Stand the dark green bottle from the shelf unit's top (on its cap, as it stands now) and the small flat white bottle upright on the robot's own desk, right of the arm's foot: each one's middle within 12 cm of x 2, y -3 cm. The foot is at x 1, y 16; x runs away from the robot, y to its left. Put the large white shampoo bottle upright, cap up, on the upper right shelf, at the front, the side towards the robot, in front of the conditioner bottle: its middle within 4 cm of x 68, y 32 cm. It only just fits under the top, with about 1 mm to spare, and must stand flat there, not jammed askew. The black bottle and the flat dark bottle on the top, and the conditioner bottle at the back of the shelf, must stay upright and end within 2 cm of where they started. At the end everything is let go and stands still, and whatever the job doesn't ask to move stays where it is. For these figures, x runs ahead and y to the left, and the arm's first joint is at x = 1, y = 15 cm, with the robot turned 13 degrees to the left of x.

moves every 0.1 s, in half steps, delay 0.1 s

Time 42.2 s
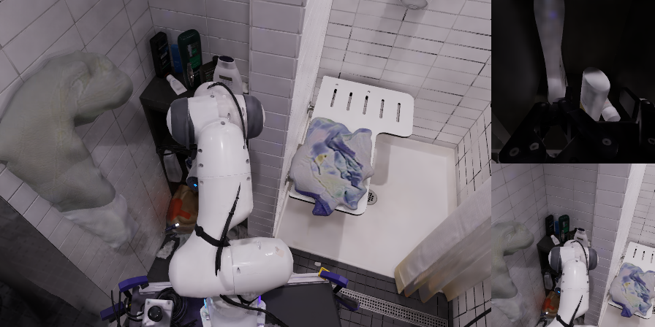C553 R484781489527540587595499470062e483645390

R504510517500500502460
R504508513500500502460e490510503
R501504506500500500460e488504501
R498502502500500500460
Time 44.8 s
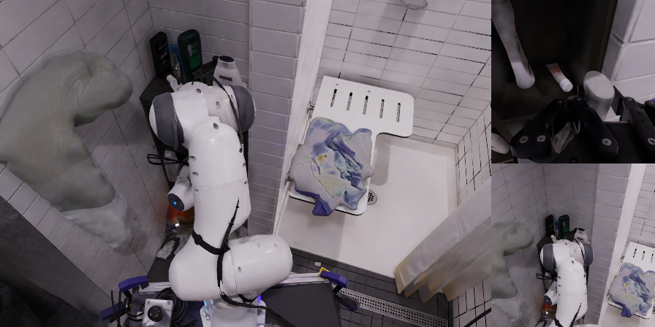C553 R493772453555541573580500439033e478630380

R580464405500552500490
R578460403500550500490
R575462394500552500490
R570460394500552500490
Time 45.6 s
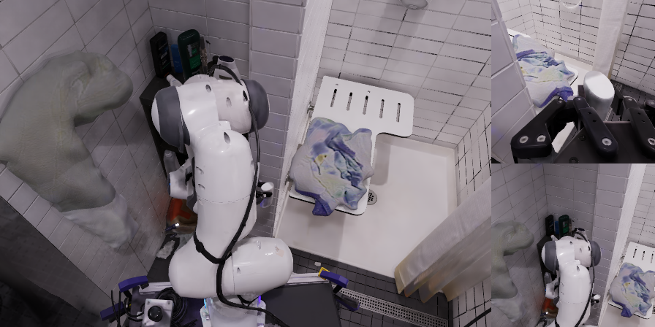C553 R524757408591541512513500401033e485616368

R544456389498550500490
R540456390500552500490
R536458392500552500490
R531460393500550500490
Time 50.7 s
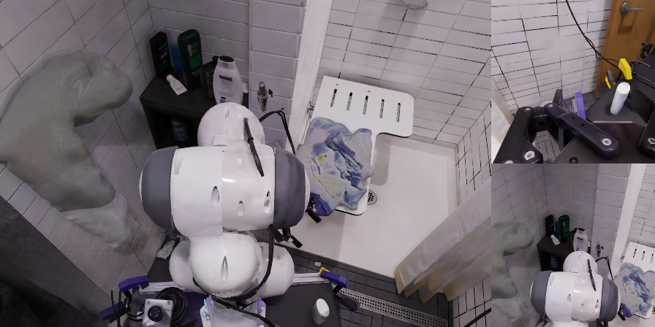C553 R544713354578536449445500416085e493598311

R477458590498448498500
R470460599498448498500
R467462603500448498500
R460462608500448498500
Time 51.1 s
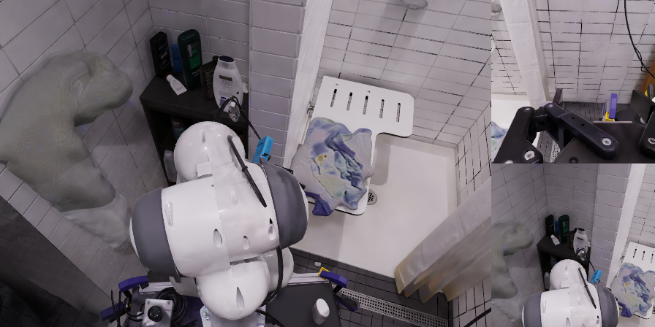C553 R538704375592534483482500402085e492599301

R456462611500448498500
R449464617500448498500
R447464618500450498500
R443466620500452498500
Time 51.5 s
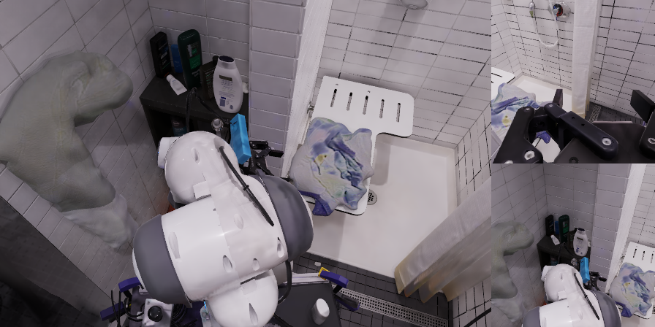C553 R528696400593533519521500402085e494600297

R439468621500452498500
R435472621500454498500
R435474619500454500500
R431474618500456500500
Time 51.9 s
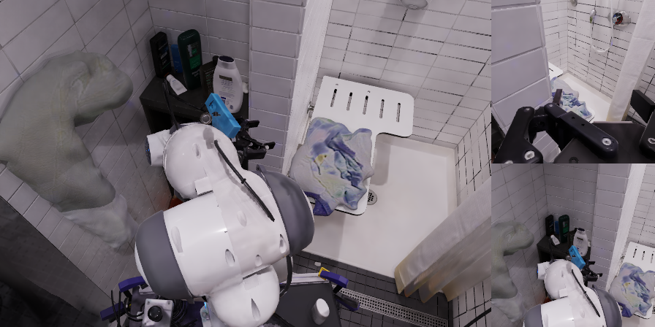C553 R513689425580531551553500415085e494599300

R429472616500456500500
R425476618500456498500
R423476617502456500500
R426476614502456500500
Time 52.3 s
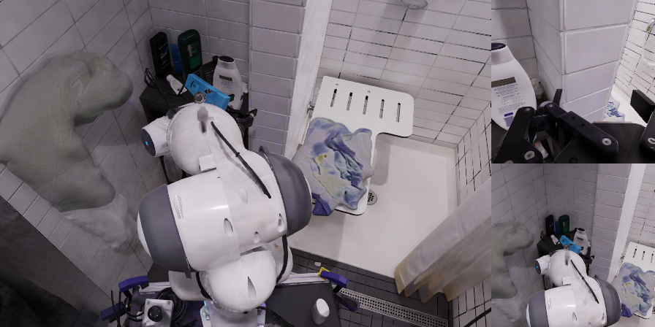C553 R497682449560530574578500437085e494598308

R426476612500456500500
R436482597500464500500
R446486582500470502500
R457492555500478500500
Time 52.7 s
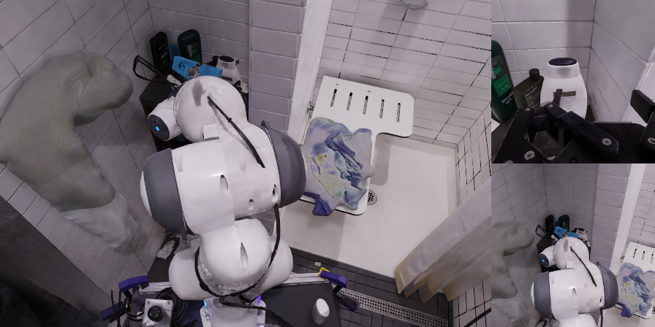C553 R483678469538529588592499461085e493597319

R471492539500484500500
R486500518500494502500
R493502509
R500504502
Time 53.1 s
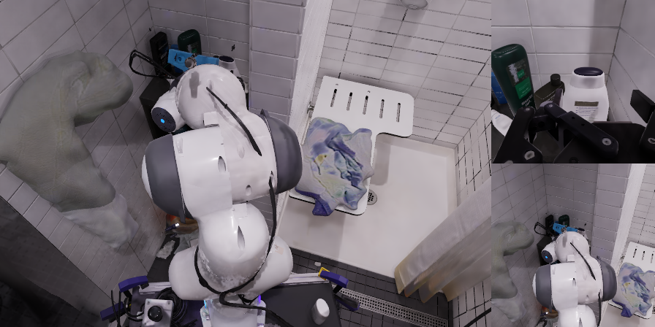C553 R480676474532529590594500467085e492598323

R498504502
R498504502
R498504502
hold
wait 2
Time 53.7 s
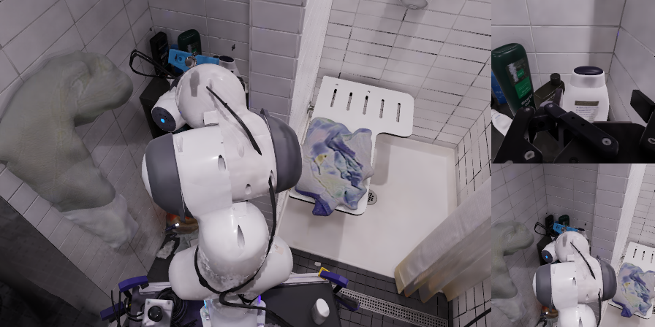C553 R480677474532530590594500467085e492598325

hold
R504508515511500495500
R508514531521502493500
R509522541525504491500
R507518543523502493500
R511508544519502492500
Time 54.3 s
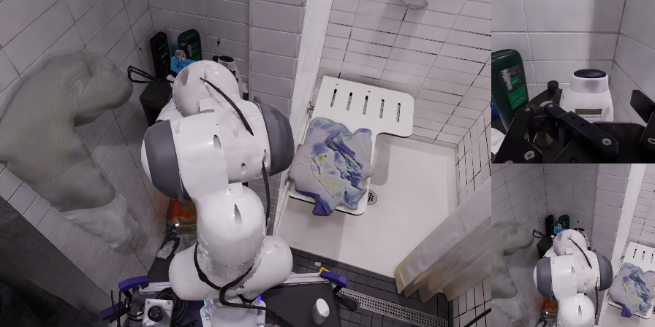C553 R482680481535514593593500464085e490599334

R515510544517502494500
R511508540510500497500
R510504533
R511496526
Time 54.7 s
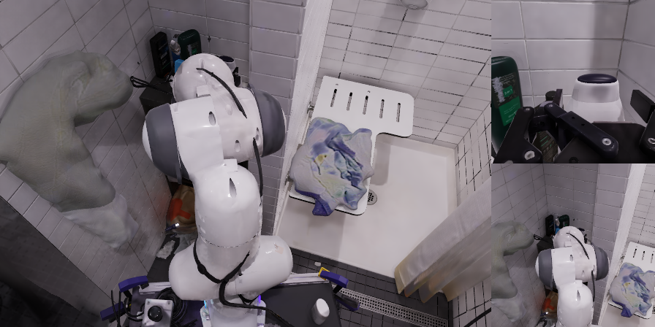C553 R485682489536506593593500464085e488602343

R507498521
R502502514500500498460
R503500508502500498460
R503496504502500498460
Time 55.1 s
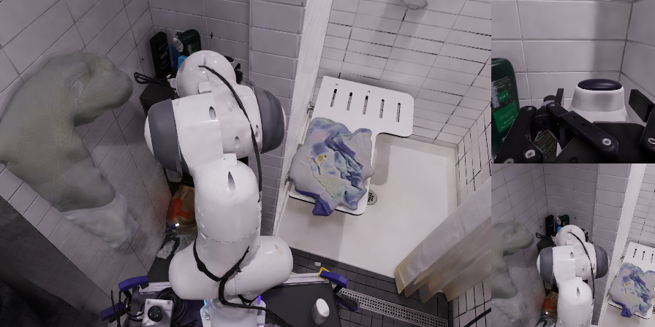C553 R486682492536506593593500464072e488603345

R502500500500500500460
R500500500500500500460
R500500500500500500460
R500500500500500500460
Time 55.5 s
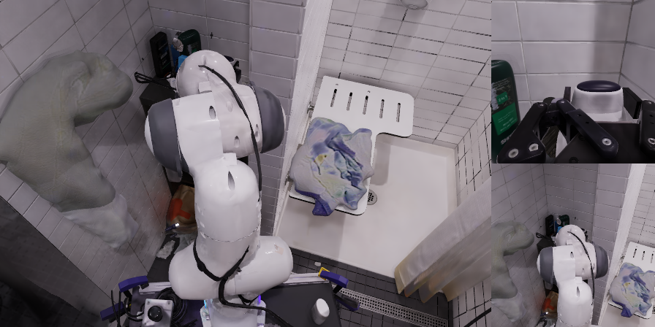C553 R486682493536505593593500464065e488603345

hold
R500492500
R500482500
R500478500
R502478498
R502490498
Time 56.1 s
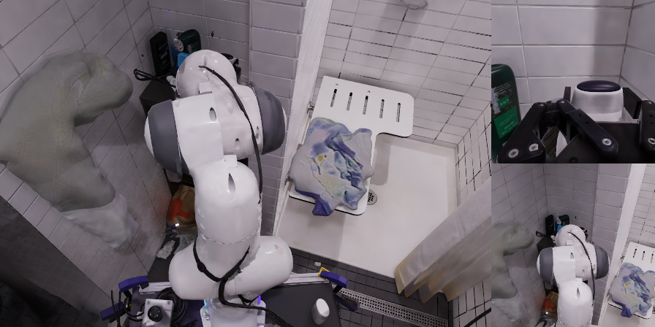C553 R486679493536506593593500464065e489602345

R500494500
R500494500
R500494500
R500494500
R500494500
R500494498
hold
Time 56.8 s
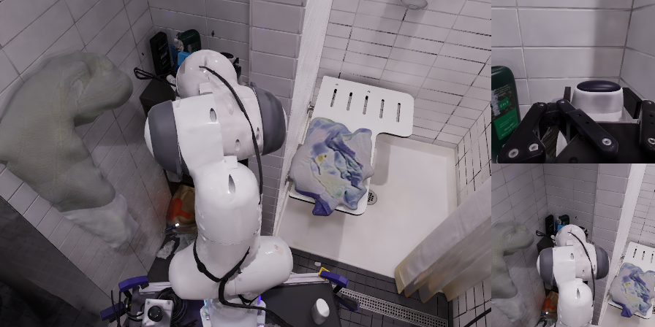C553 R486679493536505593593500464065e489602344

hold
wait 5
R491500479
R481500457
R472498434500498500490
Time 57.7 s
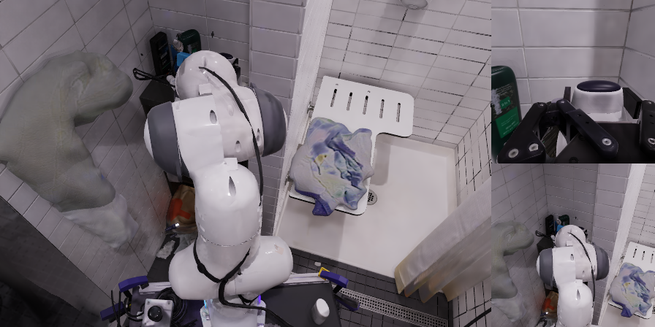C553 R484679489536506593593500464065e489601340

R471496426
R473504428500498500490
R470514430
R470542446502498500490
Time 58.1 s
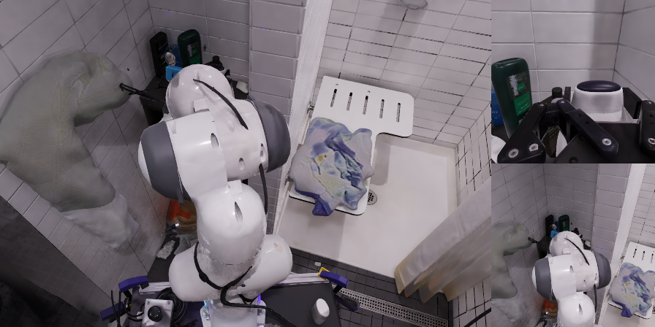C553 R477680474534506594594500466065e489599332

R473560460
R476590485502496498490
R476606501
R482616512504496500490
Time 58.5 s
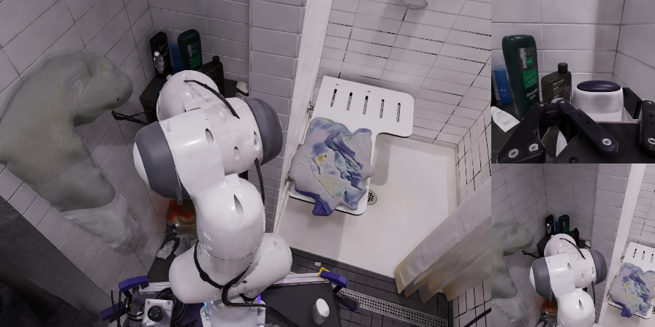C553 R472697468532506594595499468065e485602339

R484614514506498499490
R490608517510498497490
R494606517515498496490
R498604518519498496490
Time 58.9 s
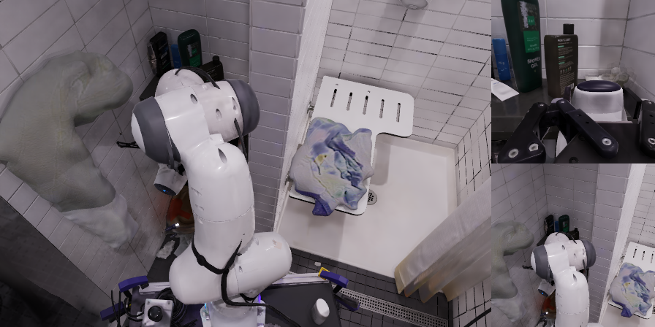C553 R470721470531499595595499469065e477614362

R502600518519500496490
R502592520517500496490
R501584522515500496490
R507568527512498497490
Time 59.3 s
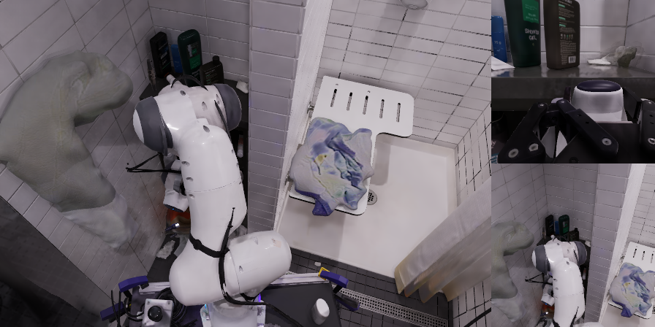C553 R471741473531487594595500468065e470633380

R507558529508498497490
R507540529
R505528525
R504516517
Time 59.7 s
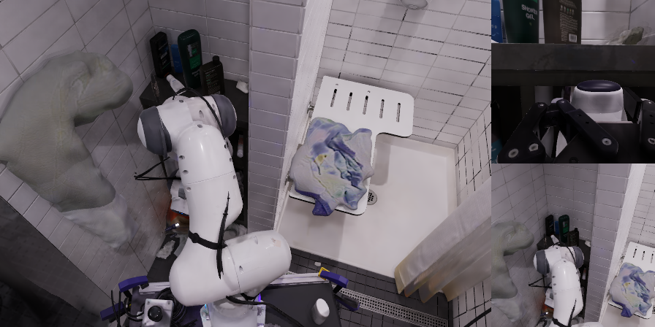C553 R473750478531483594595500469065e468645387

R503512512
R501508506
R500506504
hold
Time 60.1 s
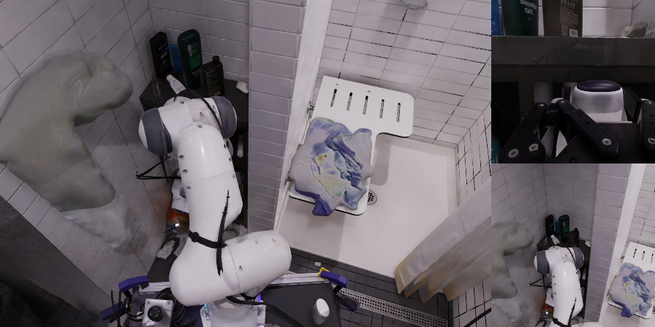C553 R473751479531483594595500469065e468647387

hold
hold
hold
hold
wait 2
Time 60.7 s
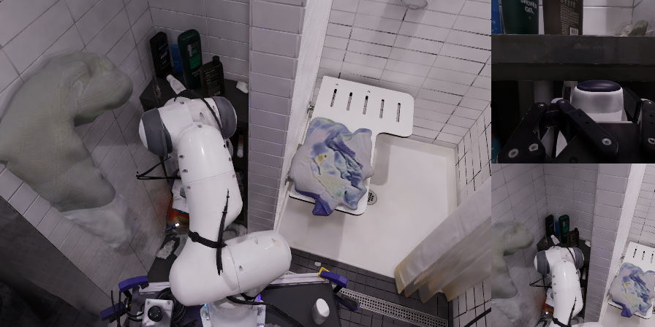C553 R473752480530483594595500469065e468647388

hold
R500504500
R500508500
R500510500
R500510502
R501506506498500502490
R503506508496500501490
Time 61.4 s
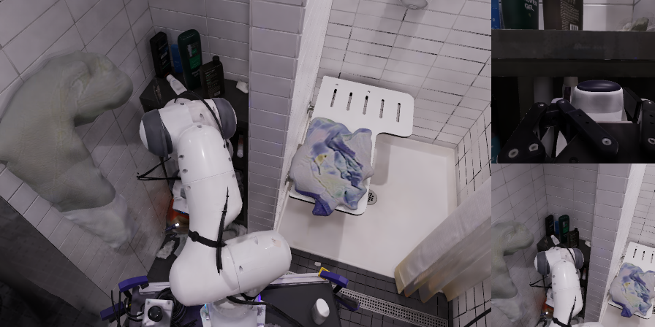C553 R473753480531483594595500469065e468648388

R506506515490500503490
R508506519485500504490
R507506521485500506490
R507508521485500504490
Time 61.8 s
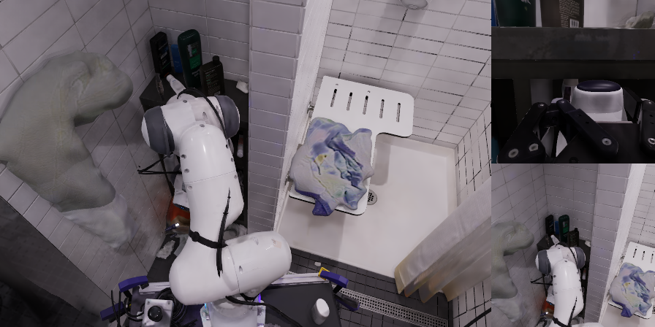C553 R474753484531491595595501469065e470645387

R506508519486500502490
R505508521485500504490
R506508519485500504490
R504510517487500504490
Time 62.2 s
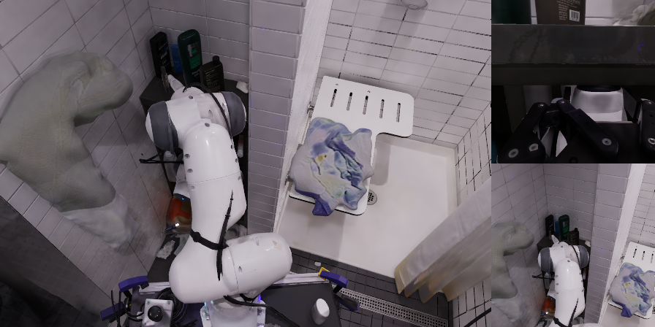C553 R476753489531500595595500469065e474641386

R503508510490500503490
R501508506492500501490
R500506502
R498506498
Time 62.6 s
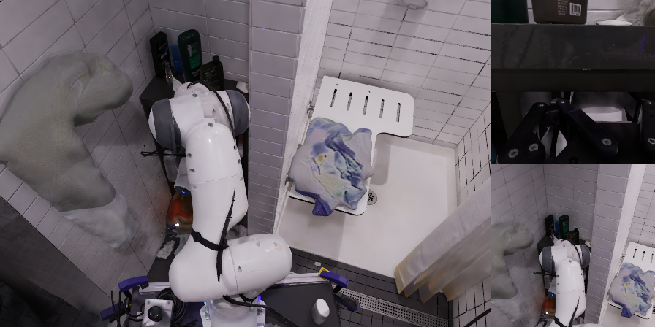C553 R476754491531505595595500469065e475640386

R500506496
R500506496
R500506496
R500506496
R500506496
R500506498
R500506498
R500506498
R500506498
R500506498
R500506498
R500502498
R500498498
R500496498500500502520
R500494498500500500520
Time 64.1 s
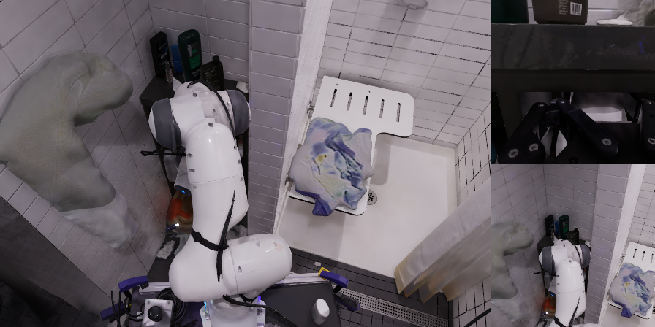C553 R476754491531506595595500469065e475639386

R498494498500500500520
R498492502502500500513
R494492483
R488494464
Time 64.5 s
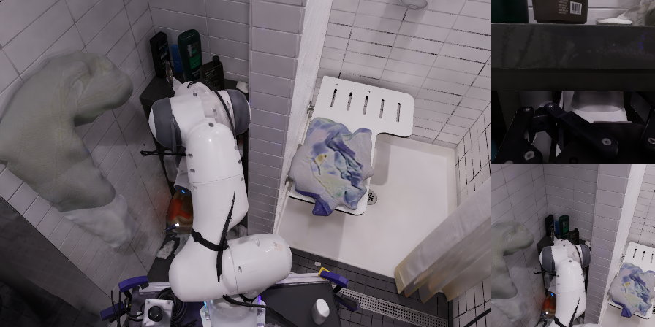C553 R476754490531507595595500469085e475638385

R481490445
R479488441
R483488445
R486490452
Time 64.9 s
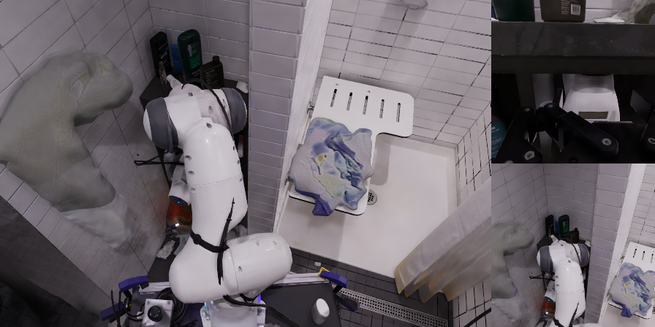C553 R472754478531506595595500469085e473636383

R490490469
R493490479
R497490494
R500492500
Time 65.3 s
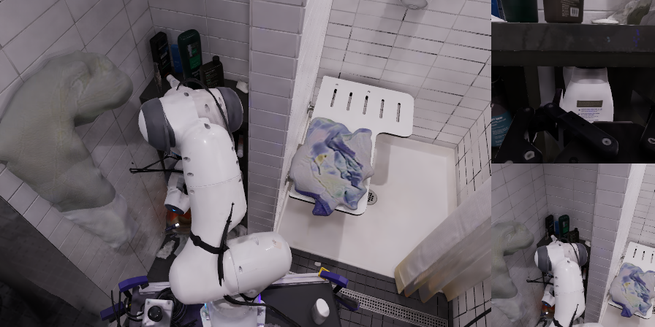C553 R470754472531506595595500469085e472635382

R500492502
R500492502
R500492502
R500492502
R500496502
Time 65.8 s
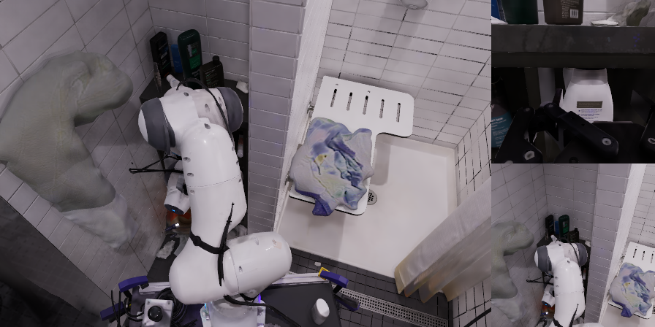C553 R471753473531506595595500469085e472634382

hold
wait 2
R492480499487500504500
R484462496475500507500
R478432501467498510500
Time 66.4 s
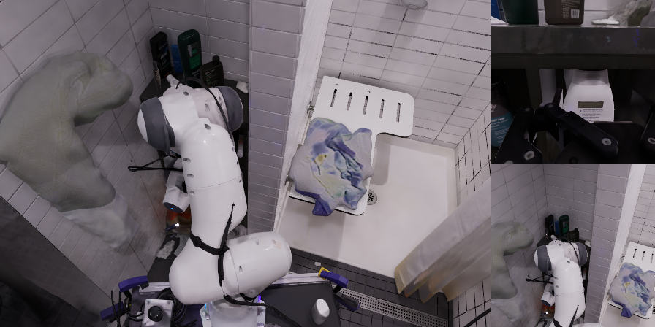C553 R468750473531514594595500469085e474628377

R481422506467498510500
R482414516465498510500
R479398524464500512500
R478392532467498510500
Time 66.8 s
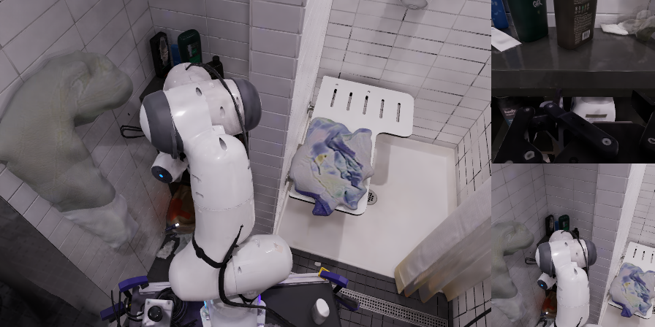C553 R464730476528539588595501470085e482612361

R482398534471498507500
R485410536475500505500
R483408540475500505500
R483410542477498505500
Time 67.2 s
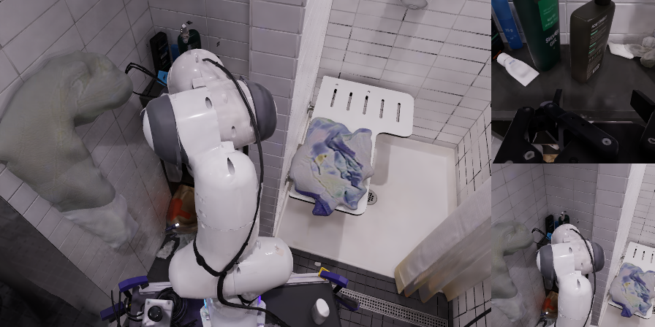C553 R459709483525556579595500470085e486605351

R487416541479498505500
R485424542479498505500
R480420546479498505500
R479418552479498504500
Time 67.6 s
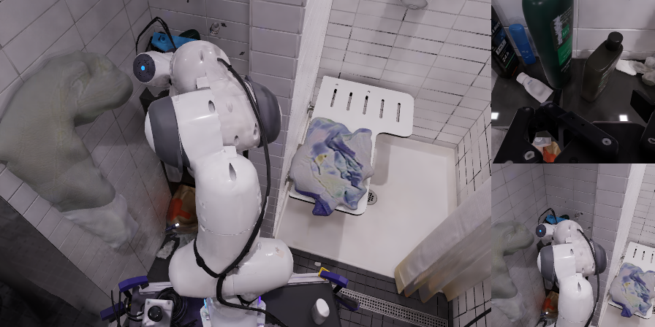C553 R456690493520567571596501471085e487605351

R479424556477498503500
R475432559477496505500
R476434562479496505500
R479448552481498504500
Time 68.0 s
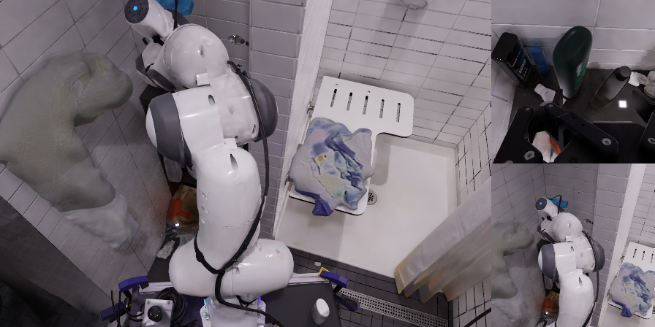C553 R451674504517578561596501473085e486608357

R482460546486498502500
R488476533490498501500
R493486523494500501500
R497494510
